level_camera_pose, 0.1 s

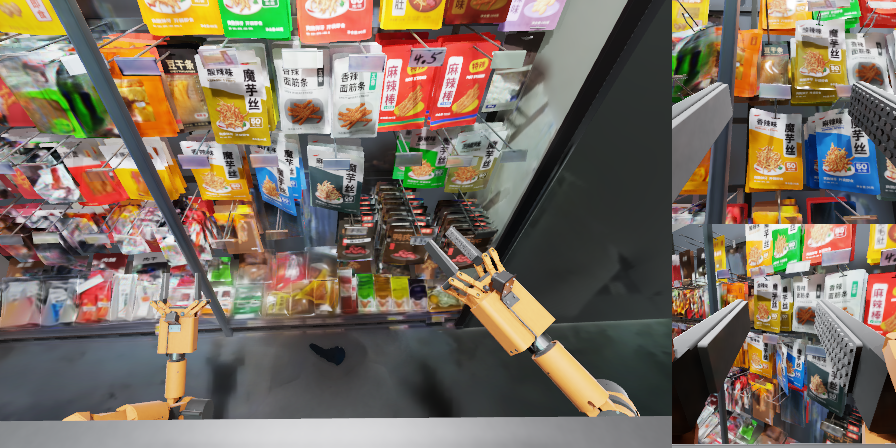R 183 409 360, -57 -22 79, 81 0 59, 45. L -389 672 481, -1 -58 81, 100 0 2, 72. Base. Camera 763, 0 71 70, 100 0 0
R546602340443478579581500559045 L403668370499442581600500502072 B500500500

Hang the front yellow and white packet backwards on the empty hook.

R546602340443478579581500559044 B508500505
